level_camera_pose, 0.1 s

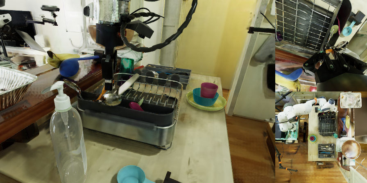R -74 202 463, -6 100 -1, 2 -1 -100, 31. Camera 407, 2 43 90, 100 -4 0
R482550366494600499502499400031

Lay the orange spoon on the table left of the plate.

R481551366492600499502499400000
